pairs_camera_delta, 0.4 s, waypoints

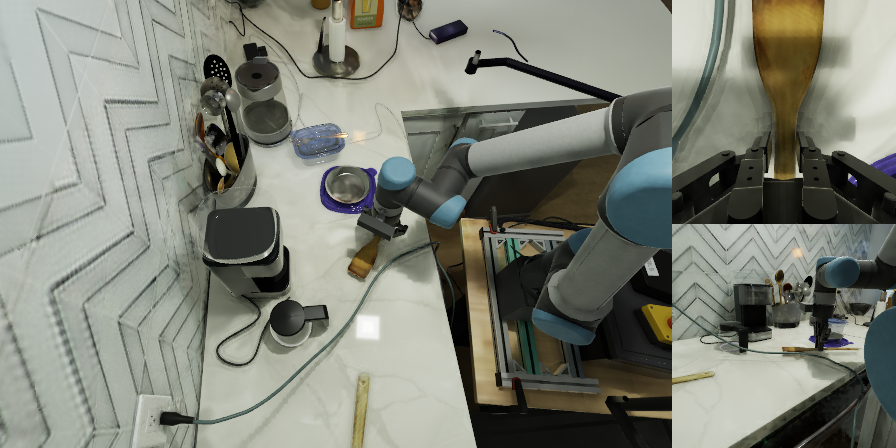R 127 23 1031, -1 47 88, -87 -44 22, 22. Camera 962, 1 -46 -89

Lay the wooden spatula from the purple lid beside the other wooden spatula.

position x=+0 y=-27 z=-52 rotation rx=+0.3 ry=+0.2 rz=+0.4 grip=-22
